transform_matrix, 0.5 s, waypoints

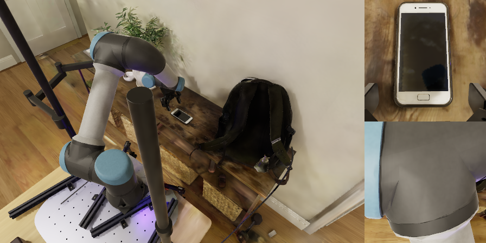R 585 239 376, -2 -47 -88, -100 4 0, 85. Camera -146 -414 1378, 50 41 -76, 63 -78 0
matrix: -0.036 -0.999 -0.020 0.585 -0.884 0.041 -0.466 0.239 0.467 0.001 -0.884 0.376; gripper: 0.085

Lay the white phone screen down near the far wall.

matrix: -0.035 -0.999 -0.023 0.584 -0.884 0.042 -0.466 0.230 0.466 0.004 -0.885 0.336
